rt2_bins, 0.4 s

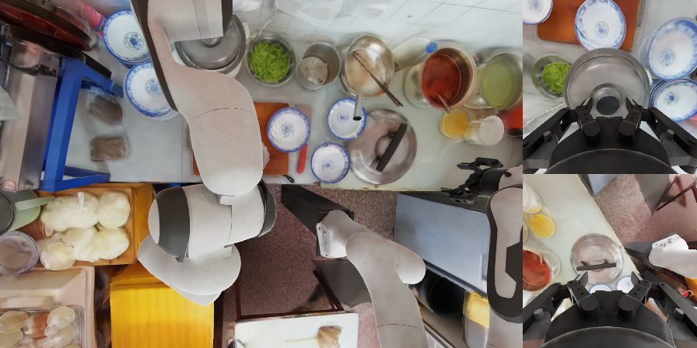R 255 -508 350, -1 0 -100, -82 57 1, 85. L 677 250 231, -1 0 -100, -14 99 0, 68. Camera 318 185 969, -9 -14 -99, 2 -99 14

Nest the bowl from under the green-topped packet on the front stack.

0 128 128 128 128 128 128 0 128 128 128 128 128 128 51
